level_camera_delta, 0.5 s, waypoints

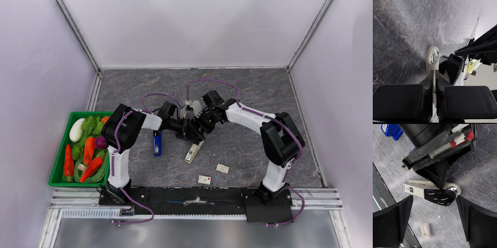R 35 874 428, -63 78 -1, 45 37 81, 81. L 20 929 433, 86 50 -6, 48 -84 -25, 0. Camera 954, -2 87 48, 100 2 0

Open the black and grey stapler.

R502518500501500501500 L506512508499500501500
